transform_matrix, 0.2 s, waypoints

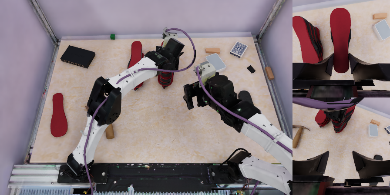R 278 -149 196, 77 37 -52, 43 -90 -1, 87. L 470 -49 128, 73 -11 -67, -14 -99 1, 54. Camera -165 15 956, 49 3 -87, 1 -100 -3
right matrix: 0.472 0.431 0.769 0.278 0.218 -0.902 0.372 -0.149 0.854 -0.008 -0.520 0.196; gripper: 0.087
left matrix: 0.667 -0.139 0.732 0.470 -0.086 -0.990 -0.109 -0.049 0.740 0.010 -0.673 0.128; gripper: 0.054

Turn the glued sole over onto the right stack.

right gripper: 0.088
left matrix: 0.673 -0.140 0.726 0.470 -0.095 -0.990 -0.103 -0.049 0.733 0.000 -0.680 0.120; gripper: 0.030
